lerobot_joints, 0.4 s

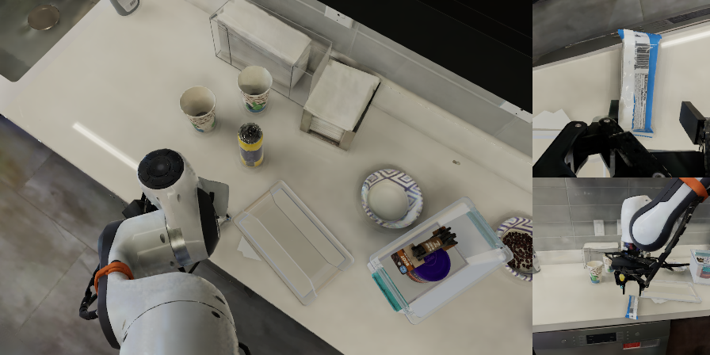R joints 28 12 7 -130 -3 142 66, 436 312 74, 0 0 -100, 49 87 0, 62. Camera 298 95 959, 31 11 -94, 35 -94 1
{"j1.pos": 28.3, "j2.pos": 11.5, "j3.pos": 7.2, "j4.pos": -130.1, "j5.pos": -3.3, "j6.pos": 142.5, "j7.pos": 66.3, "grip.pos": 70}

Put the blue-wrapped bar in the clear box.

{"j1.pos": 28.0, "j2.pos": 15.4, "j3.pos": 7.0, "j4.pos": -130.9, "j5.pos": -4.5, "j6.pos": 146.5, "j7.pos": 66.5, "grip.pos": 70}
